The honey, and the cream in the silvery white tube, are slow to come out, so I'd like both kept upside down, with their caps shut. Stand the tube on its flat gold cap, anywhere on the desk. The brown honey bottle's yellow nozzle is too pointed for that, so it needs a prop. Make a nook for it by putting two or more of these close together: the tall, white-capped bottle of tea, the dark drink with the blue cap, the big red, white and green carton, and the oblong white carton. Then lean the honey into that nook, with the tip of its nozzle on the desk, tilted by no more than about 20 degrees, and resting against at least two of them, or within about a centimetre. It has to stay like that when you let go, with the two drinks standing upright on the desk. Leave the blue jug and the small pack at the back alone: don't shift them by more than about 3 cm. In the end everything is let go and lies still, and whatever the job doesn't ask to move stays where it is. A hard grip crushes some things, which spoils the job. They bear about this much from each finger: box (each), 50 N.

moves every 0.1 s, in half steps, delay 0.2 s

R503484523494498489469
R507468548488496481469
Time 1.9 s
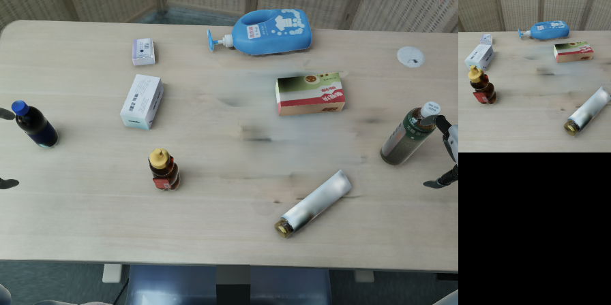C564 R597661330439573529496460592102e621582254 L410645322540582541490459591099e387572252

R508448571485494476491
R511448576482492474500
R508450571485492476500
R509456561485494476500
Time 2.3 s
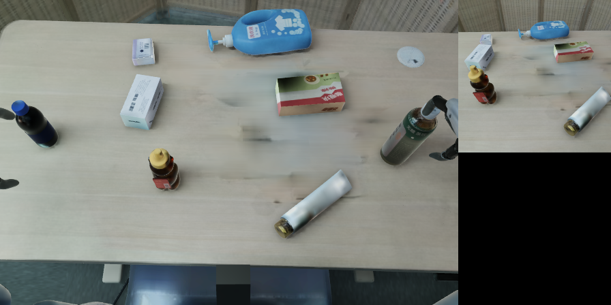C564 R598654340449584520488470595072e620570261 L410645322540582541490459591099e387572252

R503478532491496487500
R499490512
R501504497
hold
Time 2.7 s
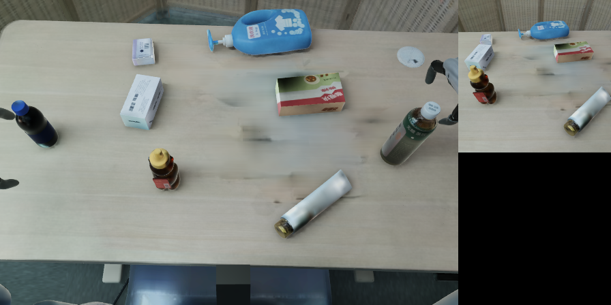C564 R599647350460591512481479596072e615557268 L410645322540582541490459591099e387572252

hold
R506518503
R508532507
R504524503
R502520504
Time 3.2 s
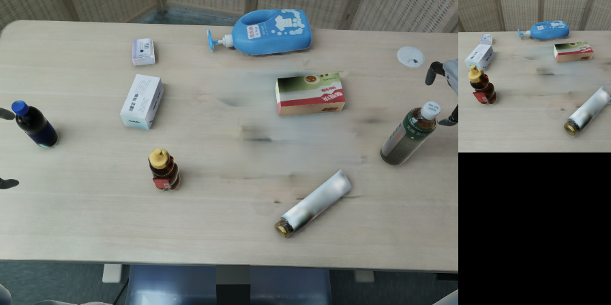C564 R600649351460591512481479596072e616559268 L410645322540582541490459591099e387572252

R506522506
R504524503
R504518503
R502514504
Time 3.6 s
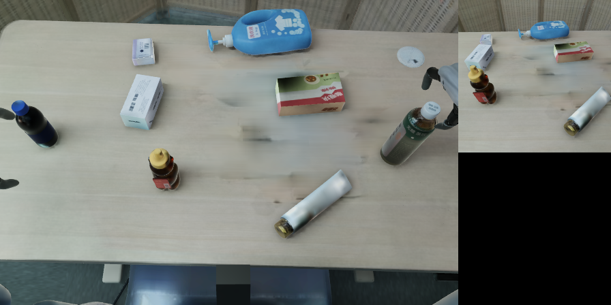C564 R601654352460591511481480596072e616563270 L410645322540582541490459591099e387572252

R502514504
R501514502
R503514501
R504512503
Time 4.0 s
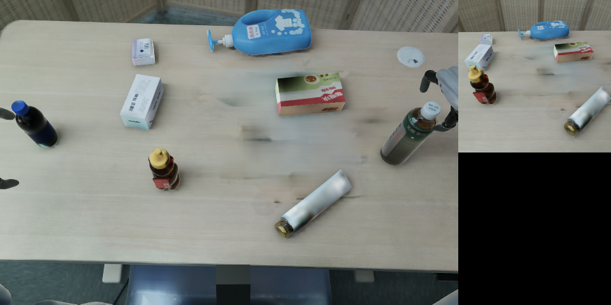C564 R602657353460591511481480596072e616566271 L410645322540582541490459591099e387572252

R501508502
hold
hold
hold
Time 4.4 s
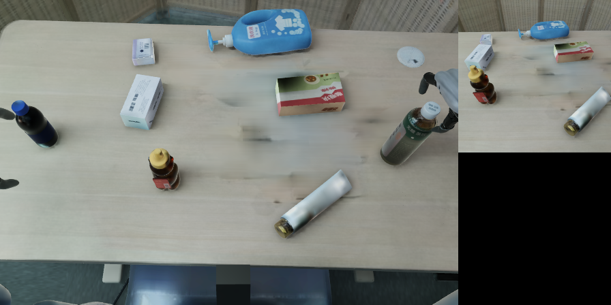C564 R602658353460591511481480596072e616568271 L410645322540582541490459591099e387572252

hold
R500500500500500500460
R500500500500500500460
R500500500500500500460
R500500500500500500471
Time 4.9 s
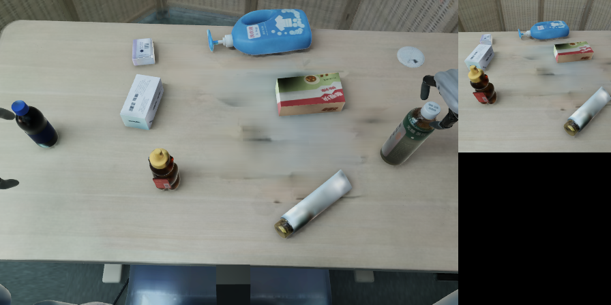C564 R602659353460591511481480596039e616568271 L410645322540582541490459591099e387572252

R500500500500500500475
R500500500500500500475
R500500500500500500475
R500484500
R500470500
R502458504
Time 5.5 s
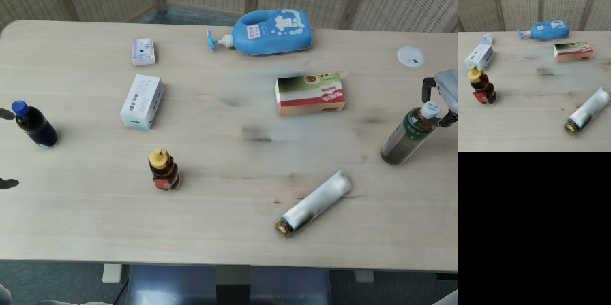C564 R602658353460591511481480596031e616568271 L410645322540582541490459591099e387572252

R502452508
R500468509
R497484508
R497490506
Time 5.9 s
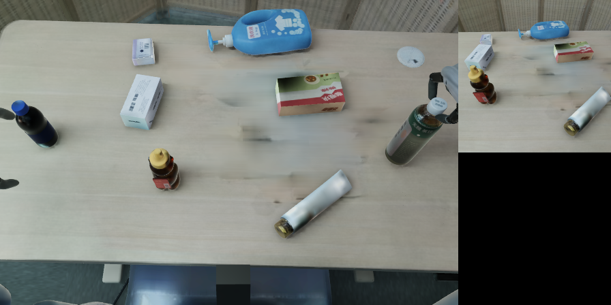C564 R602653352460591510481481596031e616562270 L410645322540582541490459591099e387572252

R497490508
R499490507
R499490507
R501490506
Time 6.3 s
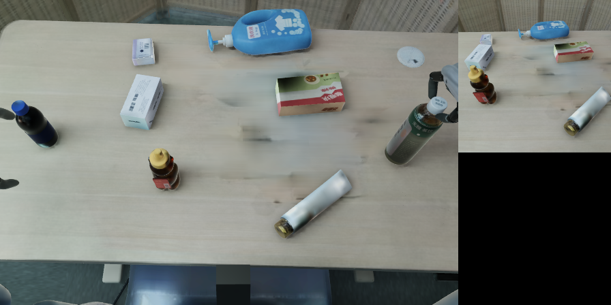C564 R602653352460591510481481596031e616562270 L410645322540582541490459591099e387572252

R500494504
R499496503
hold
hold
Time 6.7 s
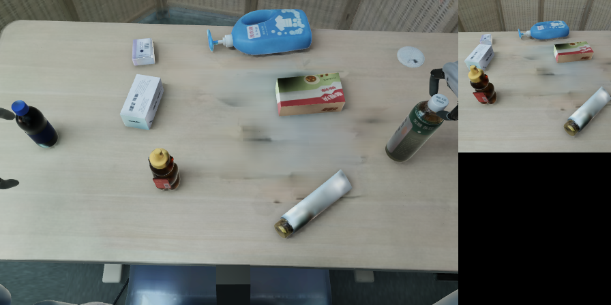C564 R602652353460591511481480596031e616561270 L410645322540582541490459591099e387572252

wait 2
R470500502500494500490
R441502504498488501490
R445502502499490503490
R445504502498490501490
R437504501497488499490
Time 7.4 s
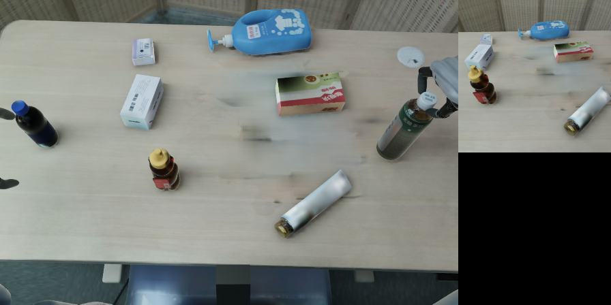C564 R595651353459591509476480595031e615561271 L410645322540582541490459591099e387572252

R424504502498484501490
R450506499498490501490
R453506500498490501490
R440504502498488501490
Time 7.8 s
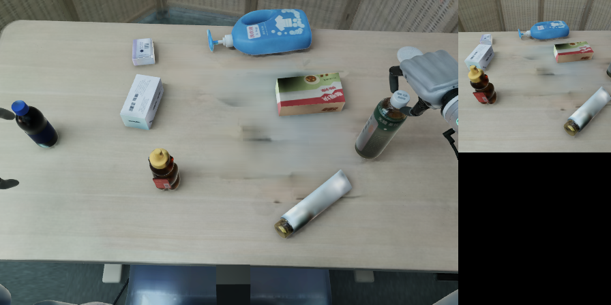C564 R583651354459591505468481593031e613562275 L410645322540582541490459591099e387572252

R421504501496484502490
R445504499496488502490
R448504500498490501490
R437506501499486498490
